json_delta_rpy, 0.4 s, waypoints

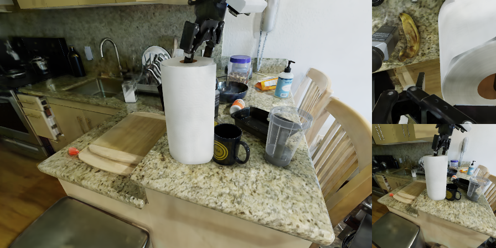R 649 241 268, 25 7 -97, -27 96 0, 88. Camera 263 572 384, 69 -51 -52, -61 -79 -3

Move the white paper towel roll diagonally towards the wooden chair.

{"arm": {"position": {"x": -5.8, "y": -5.4, "z": 48.1}, "rotation": {"roll": -0.1, "pitch": 0.6, "yaw": 0.0}}}
